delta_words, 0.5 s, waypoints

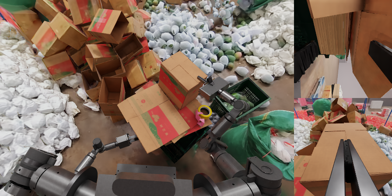R 347 918 668, -54 27 80, 83 0 56, 0. L -56 1323 399, 95 0 32, 0 -100 1, 71. Camera 2031, 1 87 49, 100 -1 0

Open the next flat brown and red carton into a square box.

R tipaway 0 L left 12 away 21 tipaway 0 open 1
